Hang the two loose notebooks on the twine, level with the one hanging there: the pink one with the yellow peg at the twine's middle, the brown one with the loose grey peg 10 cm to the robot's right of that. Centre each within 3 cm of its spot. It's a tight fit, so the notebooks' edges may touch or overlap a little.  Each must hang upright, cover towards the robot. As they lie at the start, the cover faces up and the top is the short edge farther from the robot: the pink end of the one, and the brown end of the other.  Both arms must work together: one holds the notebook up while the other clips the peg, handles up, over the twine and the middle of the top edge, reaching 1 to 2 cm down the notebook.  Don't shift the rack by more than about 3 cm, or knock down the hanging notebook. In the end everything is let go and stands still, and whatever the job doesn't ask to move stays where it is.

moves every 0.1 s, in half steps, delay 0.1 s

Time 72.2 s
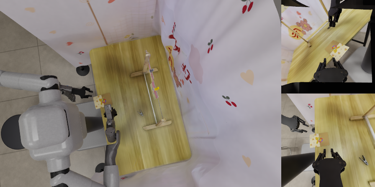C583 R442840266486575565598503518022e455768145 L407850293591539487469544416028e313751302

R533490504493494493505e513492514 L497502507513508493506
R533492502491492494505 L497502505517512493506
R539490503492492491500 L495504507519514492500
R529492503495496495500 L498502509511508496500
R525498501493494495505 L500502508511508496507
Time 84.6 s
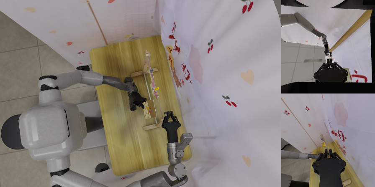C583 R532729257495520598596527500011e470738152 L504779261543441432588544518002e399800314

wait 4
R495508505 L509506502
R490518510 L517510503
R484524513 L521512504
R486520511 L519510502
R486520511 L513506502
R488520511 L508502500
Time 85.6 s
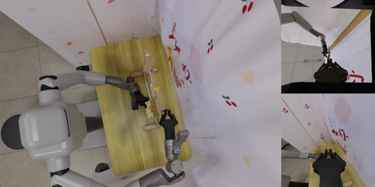C583 R530733259495520598596527500011e469740151 L508781263544441432588544519002e402799313

R488520511 L506500499e509492513
R490516510 L504500499e509492515
R493508505 L502504498
R495508505 L502500500
R495510505
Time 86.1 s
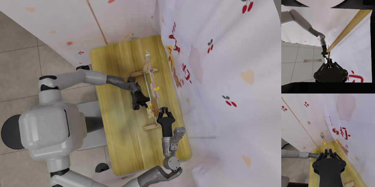C583 R527738262494520598596527500011e468743151 L509782263543441432588544518002e405798315

R495512507 L502496500
R495510507 L502494500
R495510505 L500494500
R495508505 L500496500
R496506503 L500496500e503494514
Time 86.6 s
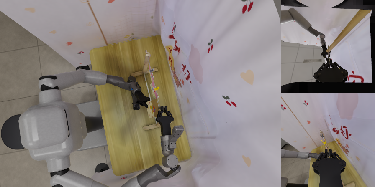C583 R526740264495520598596527500011e468745151 L509781263544441432588544518002e405798315

R496506503 L502494502e503494516
R494508503 L500496498
R496508503 L502494498
R496506503 L502494500
R498506500 L500494500
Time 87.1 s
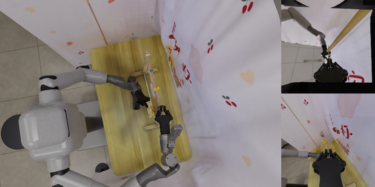C583 R525742264495520598596527500011e468746151 L510780263543442432588544519002e405797317

R498504500 L500496502
R500506498 L500496502
R498506498 L502494502
R498508498 L502492502
R498506498 L500492502e501494514
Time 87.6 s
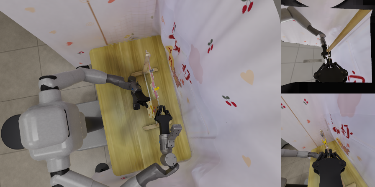C583 R525743265494520598596527500011e468746150 L510779263543442431588544518002e405797317

R500506498 L500494502e501492516
R500506498 L500496498
R500510498 L502494500
R500512500 L502492502
R500512500 L500492502
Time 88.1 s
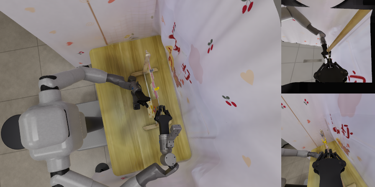C583 R525744265495519598597526500011e467747150 L510778263543442431588544518002e405796319

R500512498 L500494500
R500512498
R500512500
R500512500
R500512498
R500512498
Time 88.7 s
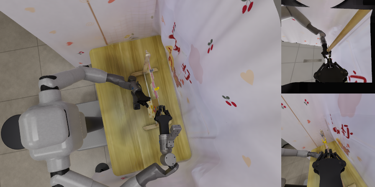C583 R525744265495519598597526500011e467747150 L510777263543441432588544518002e405796319

R500512500
R500512500
R500512498 L500498500
R500512498 L500496502
R500512500 L502494502
R500512500 L502494502
R500512498 L502492500
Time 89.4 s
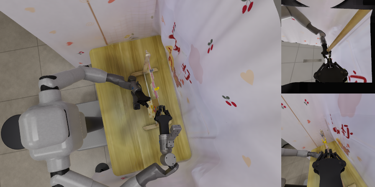C583 R525744265495519598597526500011e467747150 L510777263544441432588544518002e405796320

R500512498 L502492502
R500512500 L500500500
R500512500
R500512498
R500512498
R500506500 L498504500
R500502500 L496510501
L498510500
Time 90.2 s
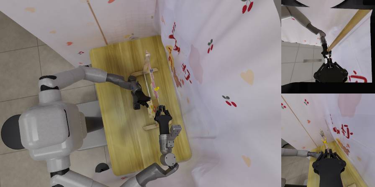C583 R525744265495519598597526500011e467747150 L510776263543441432588544518002e405795320

L500508498
L500504498
hold
R500502500498500500536
R500502500498500500536
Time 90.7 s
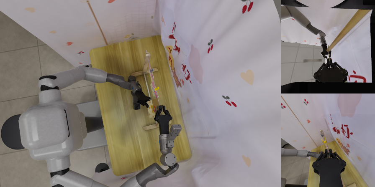C583 R525744265495519598596526500011e467747150 L510777263544441432588544519002e405796319

R498502500500500500528
R500498500502500500508
hold
hold
hold
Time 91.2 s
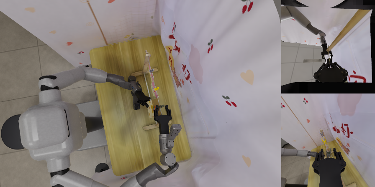C583 R524745265495520598596527500045e467747150 L510777263544441432588544519002e405796319

L498500500500500500540
L498500500500500500540
L500500500500500500540
L500498500500500500525
L500498500500500500512
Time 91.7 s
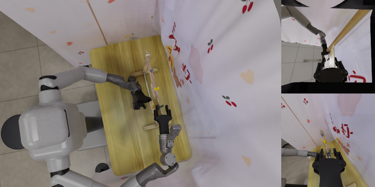C583 R524744265495520598596527500045e467747150 L510778263544441432588544519042e405796319

hold
hold
hold
hold
R502492498 L509500502500498502518
R505484493 L515502503501498504518
